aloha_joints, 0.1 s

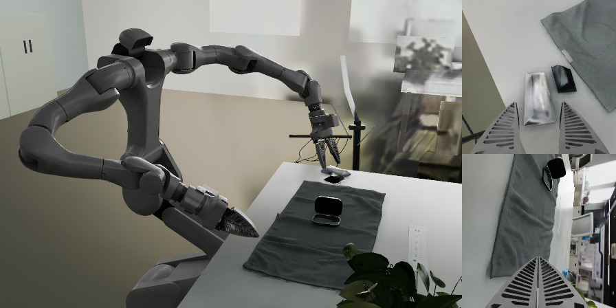R joints -131 -66 10 -133 -34 -21 13, 254 -270 102, 85 22 -48, 46 13 88, 0. L joints -5 66 118 -54 -62 23 -47, 344 528 46, 38 -22 -90, -50 -86 0, 84. Base. Camera 633 -1476 811, -33 88 -34, 94 35 0
[-0.083, 1.161, 2.060, -0.935, -1.087, 0.408, -0.818, 0.70, -2.283, -1.157, 0.182, -2.327, -0.591, -0.366, 0.233, 0.00, 0.000, 0.000, 0.000]

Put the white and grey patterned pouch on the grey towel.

[-0.066, 1.151, 2.058, -0.920, -1.095, 0.396, -0.816, 0.71, -2.283, -1.157, 0.182, -2.327, -0.591, -0.366, 0.233, 0.00, 0.000, 0.000, 0.000]
